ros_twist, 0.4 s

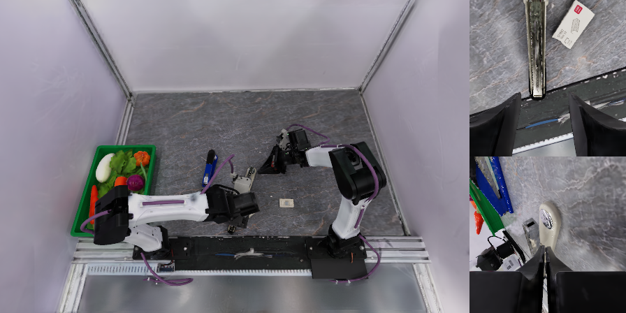R 297 -60 39, 16 79 -60, -12 -58 -80, 0. L 93 41 89, 38 -18 -91, -31 -95 5, 51. Camera -162 16 963, 49 3 -87, 0 -100 -3

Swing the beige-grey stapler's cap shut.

right_twist: {linear: {x: 0.000, y: 0.000, z: 0.000}, angular: {x: 0.00, y: 0.00, z: 0.00}}
right_gripper: {position: 0.000}
left_twist: {linear: {x: -0.006, y: 0.000, z: -0.026}, angular: {x: 0.04, y: 0.01, z: -0.01}}
left_gripper: {position: 0.052}
